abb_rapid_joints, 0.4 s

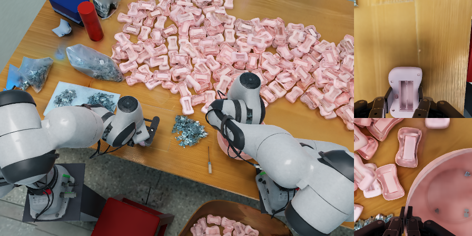R joints -9 -40 64 -169 60 137 48, 239 -257 102, 5 6 -100, -73 -68 -8, 7. L joints 56 -17 -126 -154 -37 159 72, 187 123 16, 0 1 -100, -95 31 0, 42. Camera -264 -29 1292, 39 -2 -92, -2 -100 1
T_ROB_R: MoveAbsJ [-8.5,-40.1,64.2,-168.7,59.7,137.0,48.4], vmax, fine, tool0;
T_ROB_R: g_MoveTo 7.0;
T_ROB_L: MoveAbsJ [55.8,-16.7,-126.1,-153.6,-37.4,158.8,72.1], vmax, fine, tool0;
T_ROB_L: g_MoveTo 42.3;

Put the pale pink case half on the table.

T_ROB_R: MoveAbsJ [-8.5,-40.8,64.0,-168.4,59.7,136.6,48.4], vmax, fine, tool0;
T_ROB_R: g_MoveTo 0.0;
T_ROB_L: g_MoveTo 32.0;
